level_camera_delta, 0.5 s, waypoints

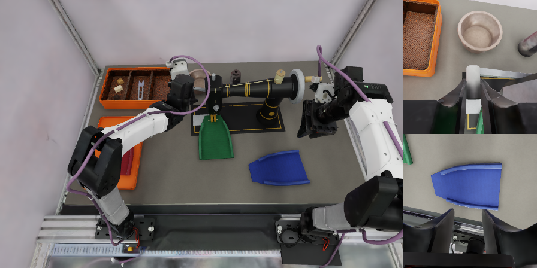R 314 669 370, -22 93 29, 97 22 4, 39. L -77 689 573, 3 41 91, 98 -17 4, 17. Camera 858, -3 87 49, 100 4 0

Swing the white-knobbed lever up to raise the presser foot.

R466544434529402496493 L518437502505498535485
